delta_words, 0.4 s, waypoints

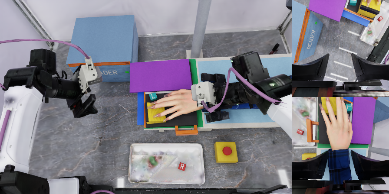R 132 645 295, -68 70 19, -7 -33 94, 80. L -242 628 307, 59 77 24, 37 0 -93, 79. Camera 835, -9 89 44, 100 10 0

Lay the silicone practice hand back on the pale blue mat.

R right 1 down 1 near 1 tipnear 1 close 30 L right 0 open 1
